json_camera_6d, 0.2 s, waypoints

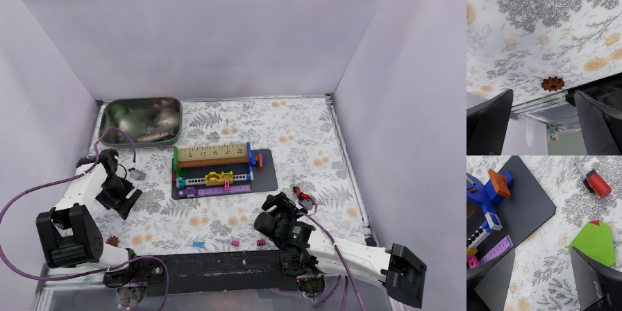R 161 167 911, 18 -56 81, 78 58 23, 68. L -412 197 901, -1 60 80, 88 39 -28, 74. Camera 966, 1 -48 -88
{"right": {"position": [0.161, 0.167, 0.911], "rotation": [0.598, -0.588, -0.545, 0.780, 0.584, 0.227], "gripper": 0.068}, "left": {"position": [-0.412, 0.197, 0.901], "rotation": [0.474, -0.700, 0.535, 0.881, 0.385, -0.276], "gripper": 0.074}}

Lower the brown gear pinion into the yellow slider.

{"right": {"position": [0.162, 0.167, 0.911], "rotation": [0.599, -0.586, -0.546, 0.779, 0.584, 0.228], "gripper": 0.069}, "left": {"position": [-0.427, 0.225, 0.893], "rotation": [0.318, -0.724, 0.612, 0.947, 0.276, -0.166], "gripper": 0.074}}
